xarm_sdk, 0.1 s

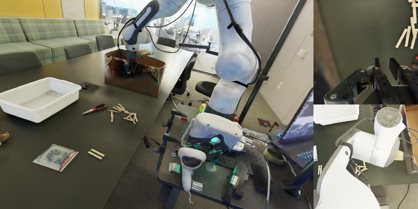R 590 -222 211, -2 2 -100, 3 100 2, 20. Camera 89 662 599, 25 -82 -51, -91 -38 16
arm.set_servo_cartesian([589.9, -221.9, 210.9, 179.1, -1.4, 178.1])
arm.set_gripper_position(204)

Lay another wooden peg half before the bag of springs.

arm.set_servo_cartesian([594.9, -199.0, 175.8, 179.8, -0.1, 172.0])
arm.set_gripper_position(203)
